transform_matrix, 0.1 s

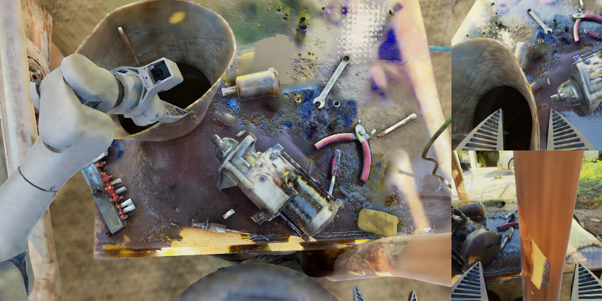R 288 -251 143, 94 2 -35, 1 -100 -3, 119. L 635 260 342, 40 -26 -88, -82 -52 -22, 59. Camera 257 89 1132, 32 6 -94, 11 -99 -2
right matrix: 0.353 0.010 0.935 0.288 -0.021 -1.000 0.018 -0.251 0.935 -0.026 -0.353 0.143; gripper: 0.119
left matrix: 0.400 -0.823 0.403 0.635 -0.812 -0.522 -0.261 0.260 0.425 -0.223 -0.877 0.342; gripper: 0.059

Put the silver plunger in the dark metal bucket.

left matrix: 0.370 -0.856 0.362 0.606 -0.836 -0.476 -0.271 0.246 0.405 -0.203 -0.892 0.331; gripper: 0.061
